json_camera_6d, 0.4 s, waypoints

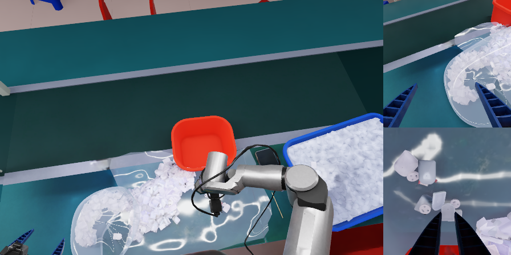R 72 257 1085, 0 42 91, -99 15 -7, 21. L -465 355 837, 18 -48 86, 97 24 -7, 102. Camera 1115, 0 -43 -90
{"right": {"position": [0.072, 0.257, 1.085], "rotation": [0.164, 0.894, -0.417, -0.986, 0.148, -0.071], "gripper": 0.021}, "left": {"position": [-0.465, 0.355, 0.837], "rotation": [0.176, -0.842, -0.510, 0.968, 0.243, -0.067], "gripper": 0.102}}

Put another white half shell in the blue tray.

{"right": {"position": [0.076, 0.253, 1.074], "rotation": [0.168, 0.891, -0.421, -0.986, 0.150, -0.075], "gripper": 0.000}, "left": {"position": [-0.465, 0.355, 0.837], "rotation": [0.176, -0.842, -0.510, 0.968, 0.243, -0.067], "gripper": 0.102}}
